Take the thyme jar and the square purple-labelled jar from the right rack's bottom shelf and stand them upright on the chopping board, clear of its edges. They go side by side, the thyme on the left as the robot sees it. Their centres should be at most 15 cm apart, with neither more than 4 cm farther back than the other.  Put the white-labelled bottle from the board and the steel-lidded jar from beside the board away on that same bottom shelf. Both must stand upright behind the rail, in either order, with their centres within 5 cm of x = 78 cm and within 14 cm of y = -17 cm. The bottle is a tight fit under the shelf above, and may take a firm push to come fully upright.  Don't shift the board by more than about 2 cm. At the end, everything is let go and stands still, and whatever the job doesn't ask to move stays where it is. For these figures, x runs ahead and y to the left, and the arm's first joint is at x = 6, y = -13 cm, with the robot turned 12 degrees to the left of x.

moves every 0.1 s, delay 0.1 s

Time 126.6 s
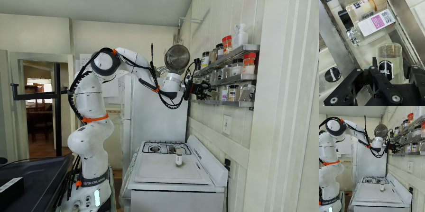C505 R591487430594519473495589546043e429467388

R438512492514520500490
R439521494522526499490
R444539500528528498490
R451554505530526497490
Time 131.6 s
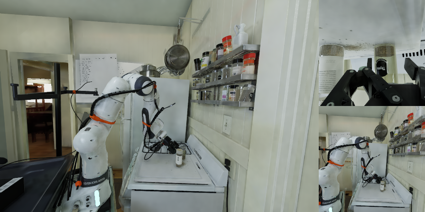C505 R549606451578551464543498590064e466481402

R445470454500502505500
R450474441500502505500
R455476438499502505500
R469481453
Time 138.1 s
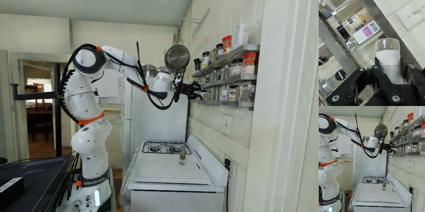C505 R578491431595522480494582558036e416467383

R499488497496500498490
R499490497497500498490
R498493498
R497496499
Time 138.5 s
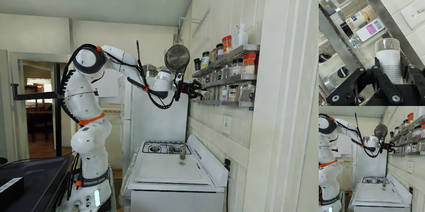C505 R578488430596520480494583555036e417467384

R497498500
R497500500
R498501500
R499502499
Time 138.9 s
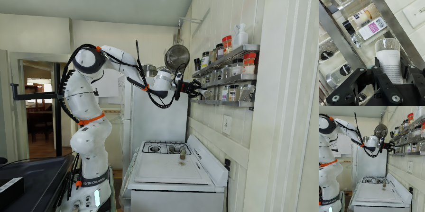C505 R578487431596519480495584555036e416467384

R499503498
R499503498
R499502499
hold
hold
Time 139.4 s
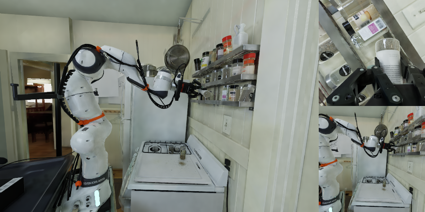C505 R578488430596519480495584554036e416467384

hold
R510501501498499500490
R522501502496497499490
R532502503494496499490
R540503505495496500490
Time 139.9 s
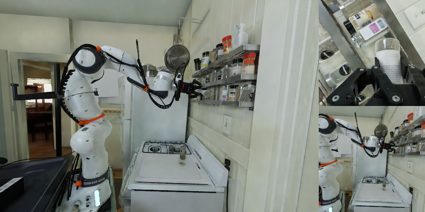C505 R580488430596517480495586550036e418467384

R541505506497497501490
R540506506
R536506507501500502490
R534505507504501503490
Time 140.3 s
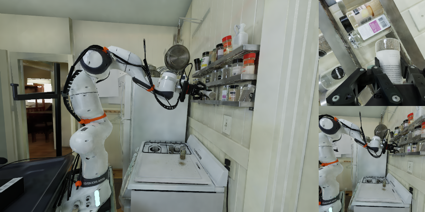C505 R587490430597517481494588547036e424467385

R531505507509502504490
R528506506515504506490
R525507507521504509490
R522507509524503511490
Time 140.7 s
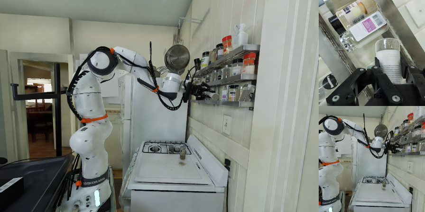C505 R593492431595525481491581558036e431467386

R519507511527502512490
R517507512529501513490
R516507514530501513490
R515507515530500513490
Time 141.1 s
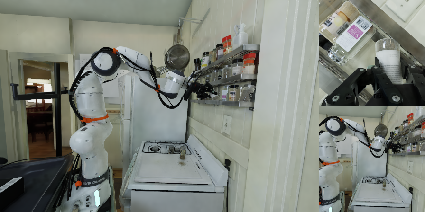C505 R596493432591539486485562577036e434467386

R514506518529498511490
R513505519527497510490
R513505521527497509490
R514506523528497509490
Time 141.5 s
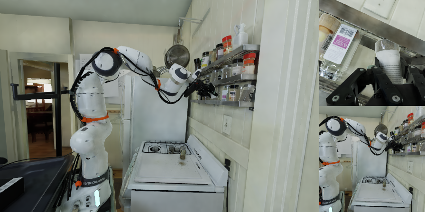C505 R597494435586552499479536591036e436467385

R514506525529496508490
R515506525529496508490
R514506521520497506490
R511505515511498504490
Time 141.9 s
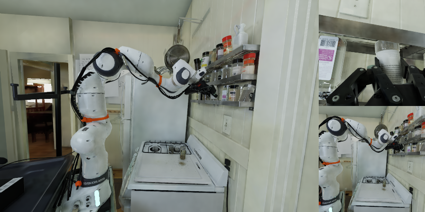C505 R598494439581556517475507597036e438467385

R509504511505498502490
R508504510502498502490
R507504508
R507504508
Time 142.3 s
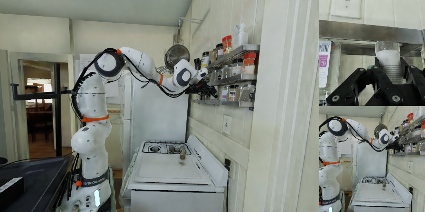C505 R599494441580557520475501597036e439468385

R507504506501498501516
R505503504500499501516
R503503502500499501516
R501503501500500501510
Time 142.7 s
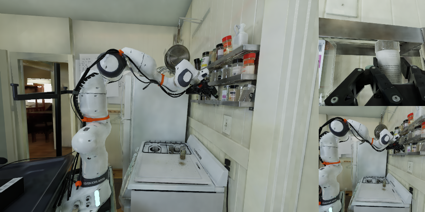C505 R600495442579557522473500596046e441468386

hold
R498499499
R497499498
R497499498
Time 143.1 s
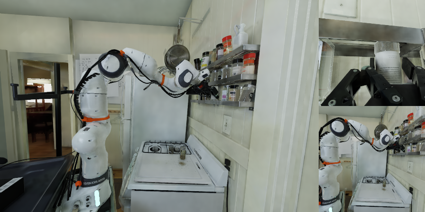C505 R601495443579557522473499596052e442468386

R497500498
R497500498
R497500498
R497500499
R486491496
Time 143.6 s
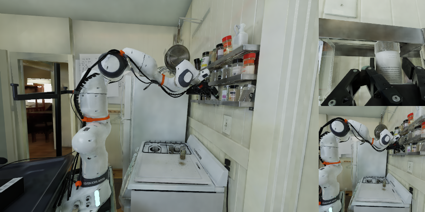C505 R601495443579557522473500596052e441468386

R475483493
R464477491
R456474489
R458480479499506500512
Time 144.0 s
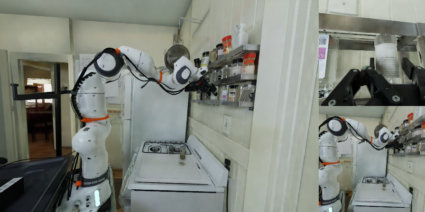C505 R596489441579557522474499597052e437467385

R464486470499513500512
R479498457499525500509
R492507448499533500500
R502513447500537499500
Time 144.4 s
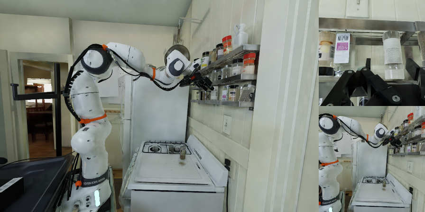C505 R587483432581558510488500599064e426466383

R507513448500537499500
R507508465501526498500
R508501483501515497500
R508499496501507497500
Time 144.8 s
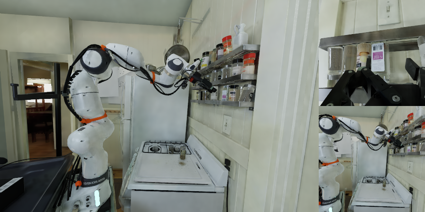C505 R587487417579559483521501598063e425467386

R508499500500503498500
R508500502
R508500502
R507501503
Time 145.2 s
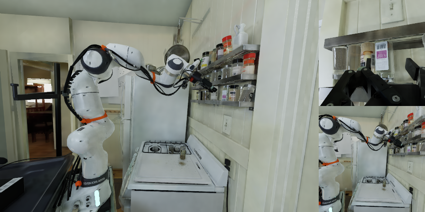C505 R587487416579558480525500597063e425467386

R505501502
R503500502
hold
hold
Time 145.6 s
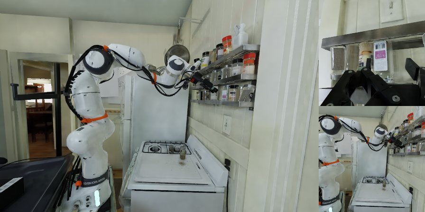C505 R589487417579557479525500597063e427467386

hold
hold
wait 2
R510508497
R521516494
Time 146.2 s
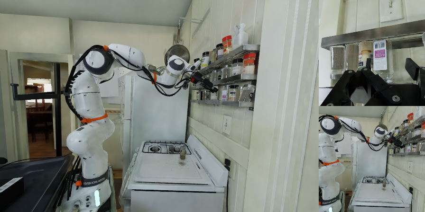C505 R589487417579557479525500597063e428467386

R532523491
R540527491
R538523494
R533518496
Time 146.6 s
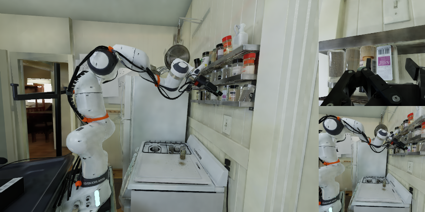C505 R596493414579557478526501597063e433467386

R526512499
R521508500
R514503501
R509501501
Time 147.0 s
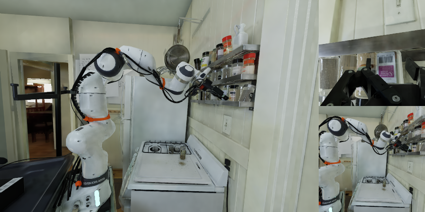C505 R603498412579558478526501597063e440468385

R507499506501496499500
R508499510501493499500
R508500513501490499492
R508501514500488500492
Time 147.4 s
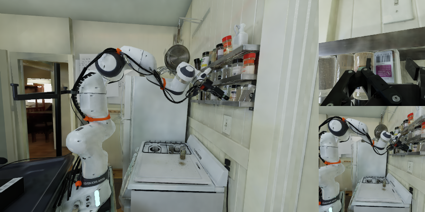C505 R604497414580557480524500597062e441468385

R507503511500483501494
R505503509500479501500
R503503505500477501500
R501503503500477500500
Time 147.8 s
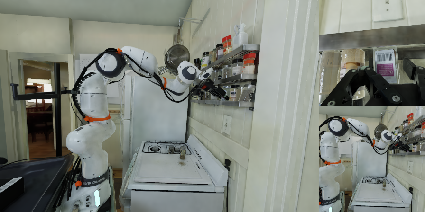C505 R606497418582558494508499600055e442468385

R499503501499483499492
R497503500499490499492
R496503501499495499494
R495502502499497500500
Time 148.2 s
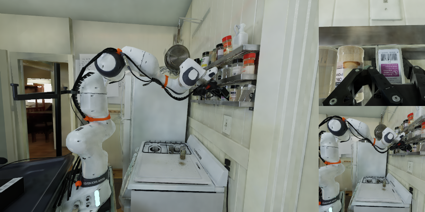C505 R607498418582558506493499600047e442468384

R495502501
R495501501
R495501500
R496501499
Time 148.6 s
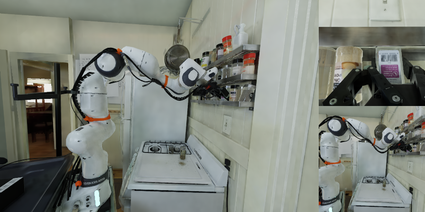C505 R607498419581558507491500600047e442468384

R496500499
R497500499
R499499500500500500460
R500500500500500500460
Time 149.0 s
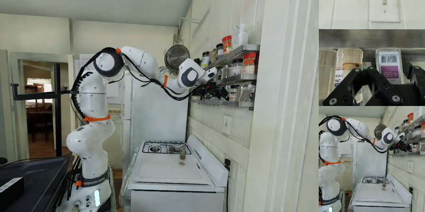C505 R606498419581558507491500600046e441468384

R501500500501500500460
R501500500501500500460
R501500500500500500460
R501500500500500500460
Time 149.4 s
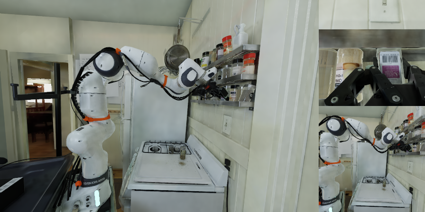C505 R606498419581558508491499600041e441468384

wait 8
R493499499498500499490
R485499498497500498490
R482498497488499498490
R481497496480498498490
R483496495473498498490
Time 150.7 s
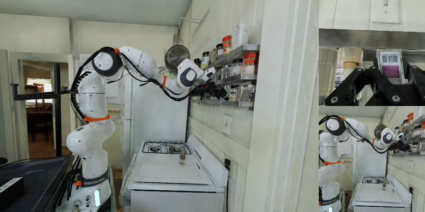C505 R604498419582556506489506599041e439468384

R485496494469499498490
R487495494466500498490
R489495492465500498490
R492494491467498496490
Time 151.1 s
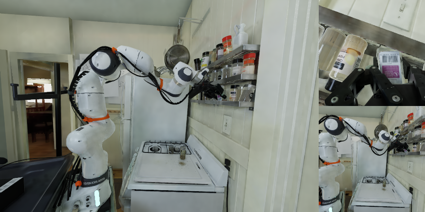C505 R600497419585553492485538591041e436467385

R496492490469496494490
R499490489471492491490
R499488489472490490490
R496485491474491488490
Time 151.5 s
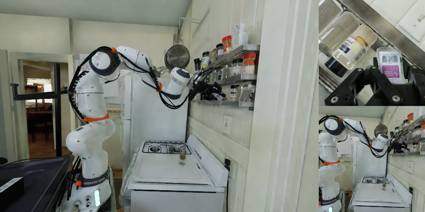C505 R600496417589543483482567572041e435467385

R492483493475492486490
R486484495479496488490
R482484496483500491490
R477484496487504494490
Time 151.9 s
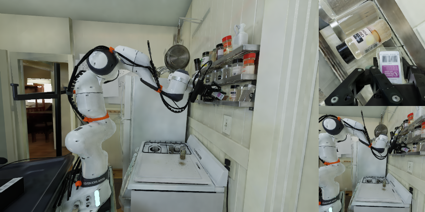C505 R599494415594528481485585550041e433467386

R474484495488508495490
R465486494495510496490
R458489494500512497490
R449493493507512499490
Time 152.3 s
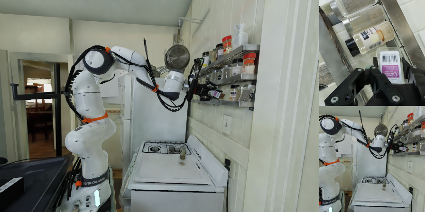C505 R593492415594524475489589543041e426467387

R442497493512513500490
R434513493519513501490
R429528493525514502490
R441553492529516500490
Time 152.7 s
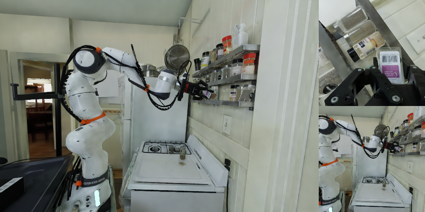C505 R579494415590531469492582557041e415468388

R455572492530517498490
R470585493529519497490
R480591496529519496490
R487590499528519495490
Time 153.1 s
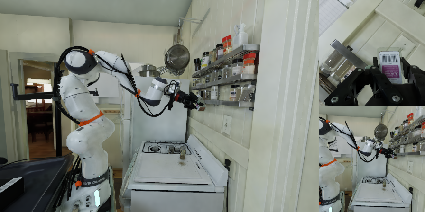C505 R566516414584542467501561579041e406469389

R491587500528518494490
R495587501528518494490
R496586502528517494490
R498587504528516494490
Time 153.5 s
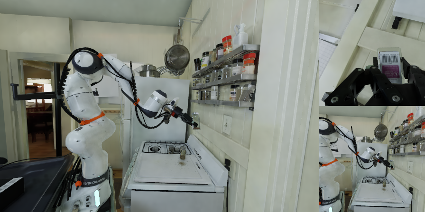C505 R561545413579550464519536591041e412468391

R499588505528516495490
R502585507524513495490
R504583509521511496490
R507577509515508496490
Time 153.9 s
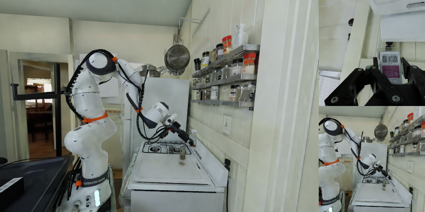C505 R558573413575557466533512594041e427467391

R510572510511507496490
R513560511507504496490
R515551513506503497490
R516541513504501496490
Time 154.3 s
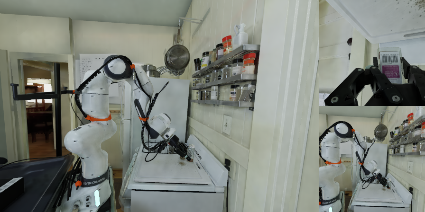C505 R557598413572561467539504592041e448470387

R515534512503501496490
R514524511503500496490
R513517510503500496490
R514510508502500495490
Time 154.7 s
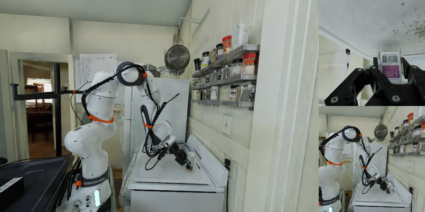C505 R557608415572561467539503592041e460474386

R513506506502501495490
R511503506502501496490
R509503506503501497490
R508503506503500497490
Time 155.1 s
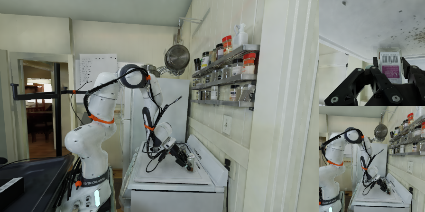C505 R559610415573560467539503592041e463476385

R507503505503500498490
R507503505503500498490
R507503505503500498490
R506503505
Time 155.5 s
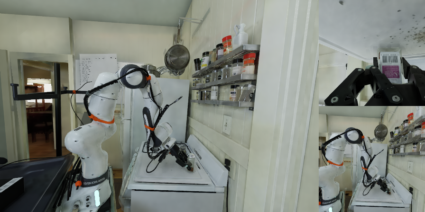C505 R559610415574559467539502592041e464476385

R504503504
R502503503
R500503502
R499503501
